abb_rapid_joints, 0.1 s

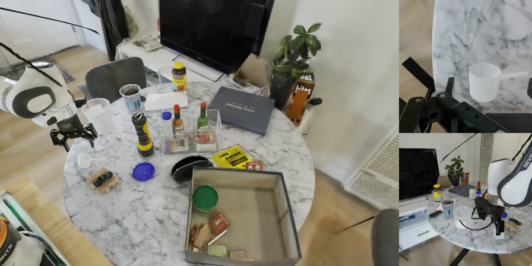R joints 82 25 -38 -146 37 158 138, 333 237 70, -6 -7 -100, 78 -63 0, 88. Camera 130 -470 743, 58 40 -71, 58 -81 2
MoveAbsJ [81.8,24.9,-38.5,-146.1,37.4,157.5,138.3], vmax, fine, tool0;
g_MoveTo 87.8;

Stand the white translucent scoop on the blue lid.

g_MoveTo 85.5;
